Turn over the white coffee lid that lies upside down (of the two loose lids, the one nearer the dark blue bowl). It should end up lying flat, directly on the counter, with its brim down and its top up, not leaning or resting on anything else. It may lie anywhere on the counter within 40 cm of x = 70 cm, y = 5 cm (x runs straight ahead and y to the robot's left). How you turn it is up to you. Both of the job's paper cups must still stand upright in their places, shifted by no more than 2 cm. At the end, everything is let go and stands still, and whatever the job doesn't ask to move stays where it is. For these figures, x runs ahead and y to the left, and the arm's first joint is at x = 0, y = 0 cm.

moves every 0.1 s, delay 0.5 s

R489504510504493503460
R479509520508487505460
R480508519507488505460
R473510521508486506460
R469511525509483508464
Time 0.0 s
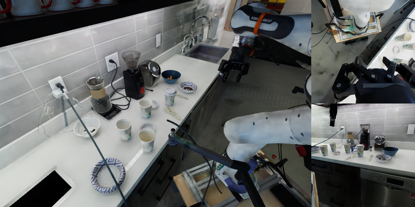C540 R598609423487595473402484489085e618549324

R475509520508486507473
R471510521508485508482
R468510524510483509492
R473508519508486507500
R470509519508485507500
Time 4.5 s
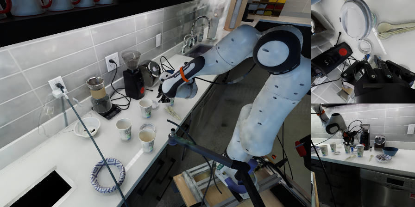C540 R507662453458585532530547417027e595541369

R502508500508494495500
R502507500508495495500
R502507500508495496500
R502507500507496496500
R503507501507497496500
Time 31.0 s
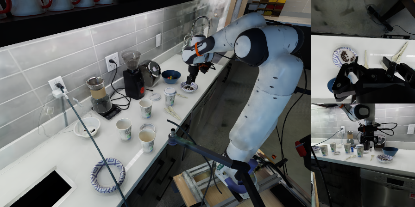C540 R567657488501600500447500415085e597544382

done
